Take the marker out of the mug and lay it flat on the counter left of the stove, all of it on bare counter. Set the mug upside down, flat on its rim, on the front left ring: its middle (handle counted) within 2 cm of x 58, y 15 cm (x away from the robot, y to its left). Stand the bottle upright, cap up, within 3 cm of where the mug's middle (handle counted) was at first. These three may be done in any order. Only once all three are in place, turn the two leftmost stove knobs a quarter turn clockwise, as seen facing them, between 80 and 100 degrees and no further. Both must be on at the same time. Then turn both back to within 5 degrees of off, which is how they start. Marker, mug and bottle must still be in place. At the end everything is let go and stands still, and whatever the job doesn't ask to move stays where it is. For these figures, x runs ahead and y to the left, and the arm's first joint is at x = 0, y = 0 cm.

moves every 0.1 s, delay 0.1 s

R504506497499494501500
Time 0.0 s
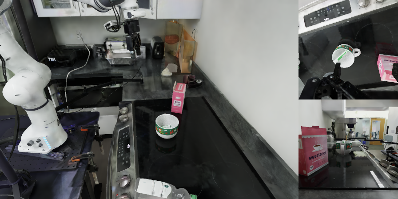C532 R486576462513598483523513596088e367504425

R507511494498489503500
R516525486495475506493
R525537479493464509493
R533548474492455511488
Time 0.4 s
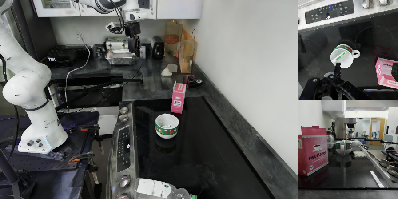C532 R488581459511598482505518598081e371503424

R537555472491450513494
R538557471490446513488
R539557472490445513494
R538555473490444513489
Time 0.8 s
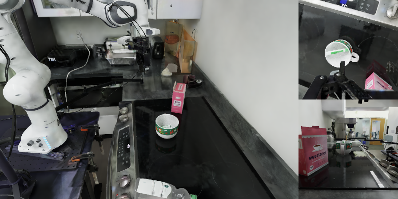C532 R497597450507597478454523586068e383504424

R538554473490444514495
R538554473490444514489
R539553472490444514492
R541553472491444513488
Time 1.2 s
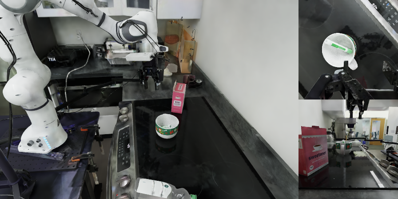C532 R506614441506596472413519546057e396506424

R543552471491444513494
R543550472491446513490
R542549473491448513495
R536539479493458510494
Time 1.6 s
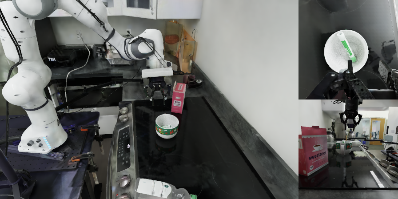C532 R515630432509594467401507493046e408510424

R530529484495467507500
R522515491497479504500
R516504495499488502500
R512498498500493500500
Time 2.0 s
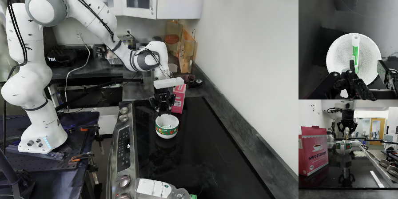C532 R520639429510594466405499468044e416514423

R510496499500496499500
R508497498500497499500
R507498498
R506498498
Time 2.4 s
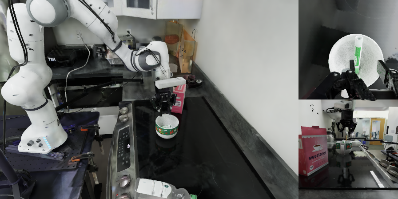C532 R521638429511593466406499466044e416514423

R505499498
R503500499
hold
R500501501
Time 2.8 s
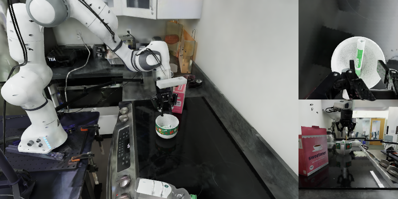C532 R523637428512593466406500465044e416514423

R500501502
hold
hold
hold
hold
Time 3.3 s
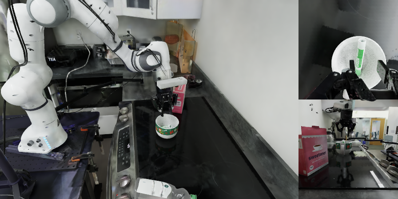C532 R523638428512593467406500465044e417514423

R500506498
R501513496
R503527491500499500500
R505540488500498500500
R505543486
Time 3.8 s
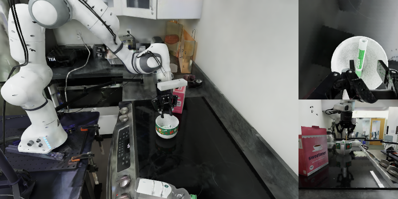C532 R523642427513593467407499462044e420516422

R505542486500499499500
R504530490
R503518493
R502507497500502499484
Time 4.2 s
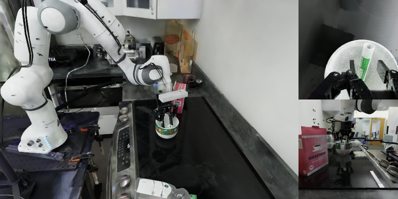C532 R524654424513594467409499459044e425520421

R502500498500503498484
R502498498500503498477
R501498498500503498486
R500499498500503499474
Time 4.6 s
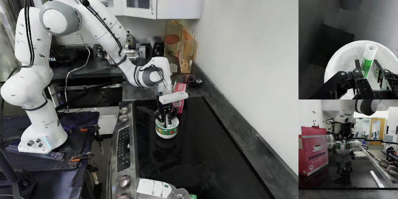C532 R525654424513594467409499459018e426520421

R500499498500503499481
R499491498500502499483
R499483498500501499484
R498463499500501500484
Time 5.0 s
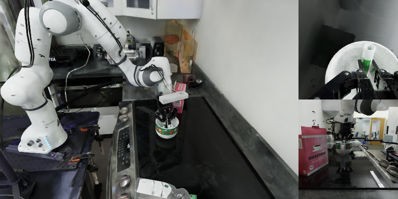C532 R525653423514594467408500461016e425520421

R496444501
R490434513502501502490
R482430525504499505490
R472449550509498508490
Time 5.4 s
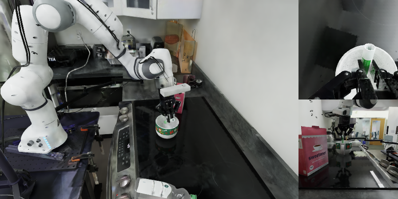C532 R527639426515594469407503463016e420516421

R465469568513498510490
R460491582516498511490
R459506589518497512490
R459513591518497513490
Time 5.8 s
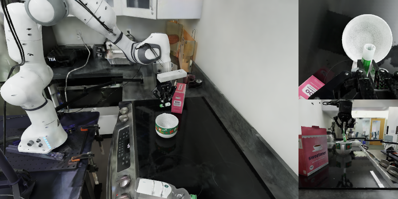C532 R520632449510598484407504464016e414513424

R459517592518497513490
R461519593519497513490
R464519595520497512490
R468518597521497511490
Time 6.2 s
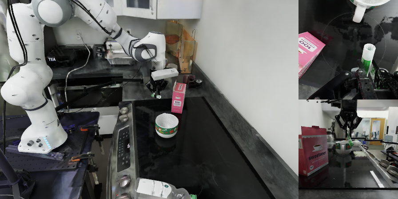C532 R510637476500600502407501464016e417515427

R470517598521497510490
R471519598521497510490
R471520597520497510490
R474527590519497509490
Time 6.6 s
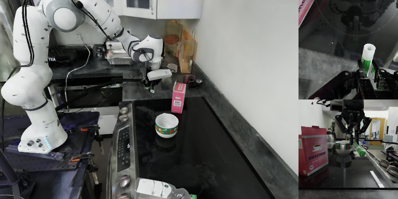C532 R502642504492597522407500464016e423520430

R477533584517497508490
R483544569513497506490
R487553557510497505490
R492555543507498504490
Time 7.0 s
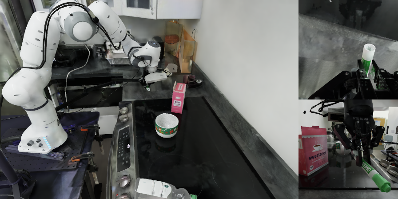C532 R496653525487593534407501463016e432528434

R495554532505498503490
R498542521503498502490
R500531514502497500490
R501518509501496499490
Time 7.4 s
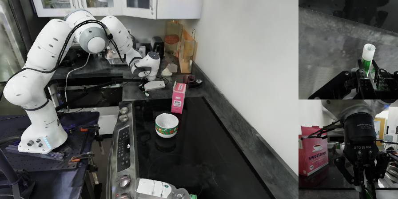C532 R495667532485591538406499465016e440538437

R501510506500496499490
R500504504500496499490
R499502503500496499490
R497502503500496499490
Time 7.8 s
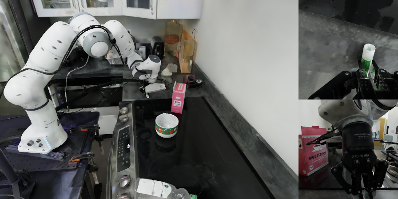C532 R496669532485591538406499465016e441541438

R497502502500496499490
R496503502500496499490
R497502502500497499490
R497502502
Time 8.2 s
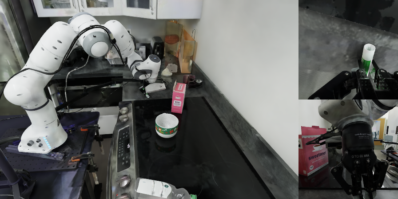C532 R496669533485591538407500463016e441541438

hold
hold
hold
hold
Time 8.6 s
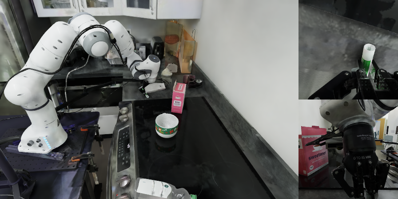C532 R495670533485591538408500461016e441541439

R501499500500500501528
R500499500500500501528
R500499500500500501528
R499500500500500501520
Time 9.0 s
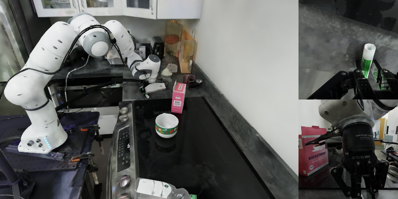C532 R496670533485591538408501462032e441541439

R498492499500500501511
R499484499
R499464495
R499445492498500501500
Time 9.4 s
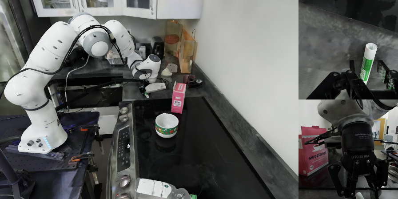C532 R497668534486591538408501462044e440539439

R499433476493501500500
R501428461488503498500
R502442437479506496500
R503458417472509494500
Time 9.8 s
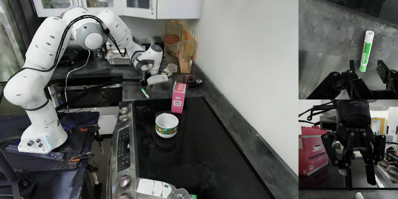C532 R500651529487593533408500462043e434531437

R505477401466511491500
R506488395463512490500
R507493395462512489500
R510494396463513489500
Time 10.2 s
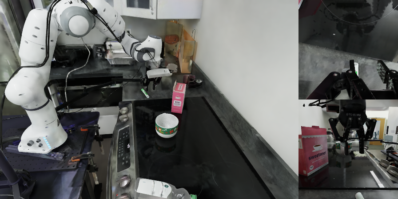C532 R504646501495600501405496470043e426523436

R517493399463513489500
R524492401464513488500
R535491409466512488505
R544491418468511488505
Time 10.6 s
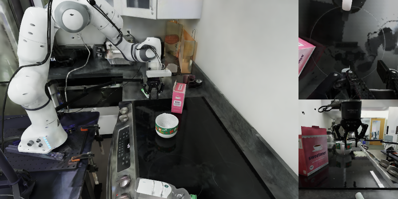C532 R510646471502594465402495481044e424522438

R542493439475509491506
R538498457481508492500
R525500477488506495500
R515500489492504496500
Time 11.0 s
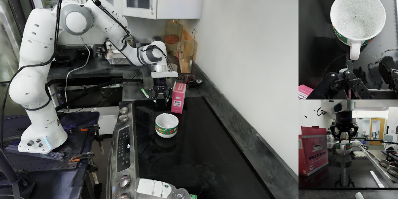C532 R520645455504585447401497487050e427525439

R507498496495503496500
R504497498496503496500
R502496497496503497500
R502496496496503497500
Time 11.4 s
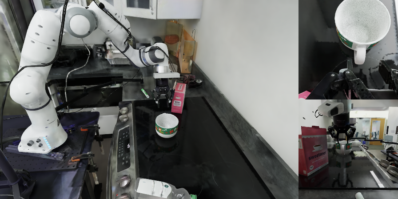C532 R521645455505583445401498488050e429527440

R502498496497502497500
R502500498
hold
hold
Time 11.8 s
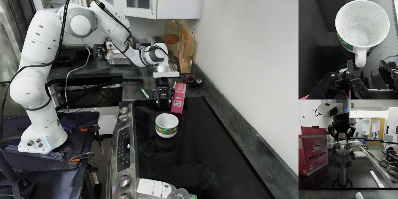C532 R522644454506582443400500490050e429527441

hold
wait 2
R500505499
R500510498
R500524494501501501500
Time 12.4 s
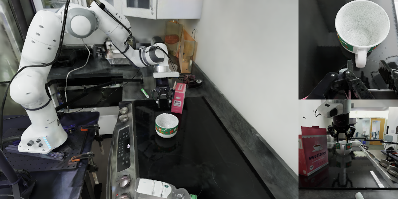C532 R522645454506582442400500490050e430528441

R502535492
R503545489
R506551489502501499500
R506546490
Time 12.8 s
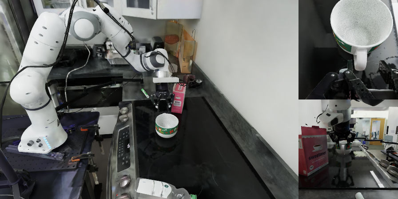C532 R521655451503581441400498492050e433531442

R506538491503501499500
R507525495503500499500
R507514497504500499500
R507507500504500499480
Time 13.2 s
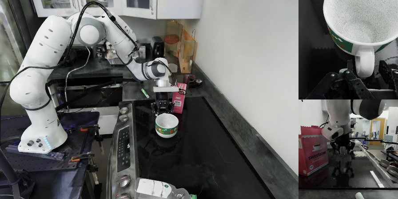C532 R521664448502580441400498493050e436536442

R505503501504500499480
R504503502503500499473
R503504502503499499482
R503504502503499499470
